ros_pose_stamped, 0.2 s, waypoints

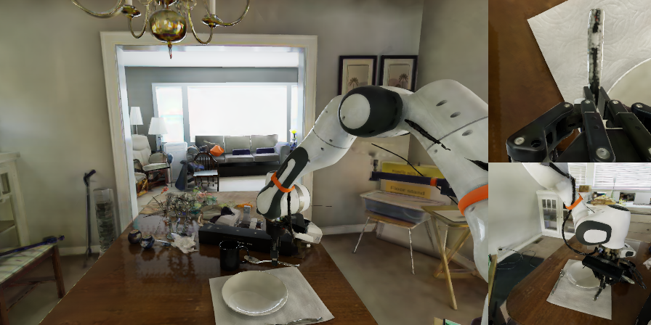R 588 -231 68, 0 2 -100, -46 89 2, 12. Camera 138 536 611, 60 -78 -18, -79 -61 -1
pose: {position: {x: 0.5879, y: -0.2311, z: 0.0679}, orientation: {x: -0.238, y: 0.971, z: 0.010, w: 0.003}}
gripper: {position: 0.0123}

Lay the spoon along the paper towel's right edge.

pose: {position: {x: 0.6212, y: -0.2464, z: 0.0605}, orientation: {x: -0.402, y: 0.916, z: 0.000, w: 0.001}}
gripper: {position: 0.0000}
